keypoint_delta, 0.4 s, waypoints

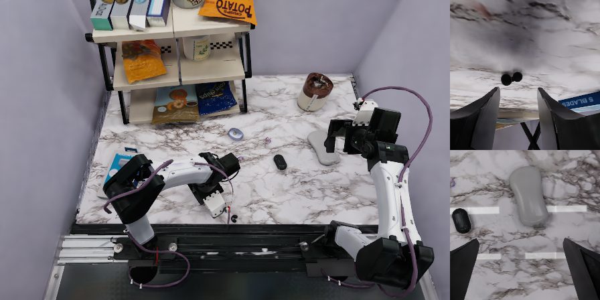R 391 755 477, -3 66 75, 100 1 4, 104. L -94 928 409, -21 96 18, -81 -7 -58, 41. Camera 959, 1 86 50, 100 -1 0

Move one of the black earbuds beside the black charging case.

L500519501505503505515497507
